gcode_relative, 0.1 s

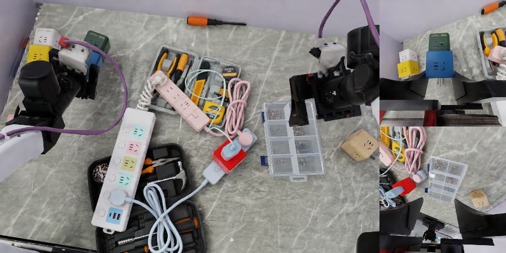R 419 -238 156, 20 22 -95, 35 -93 -14, 87. L 484 322 103, 91 -6 -42, -16 -96 -22, 60. Camera 157 -3 787, 30 5 -95, 15 -99 0

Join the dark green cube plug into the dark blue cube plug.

T1 G91 G1 X0.5 Y-5.4 Z-2.1 A-0.4 B0.1 C1.0 S87.5
T2 G91 G1 X2.9 Y9.2 Z-8.9 A-1.6 B0.5 C1.4 S43.7
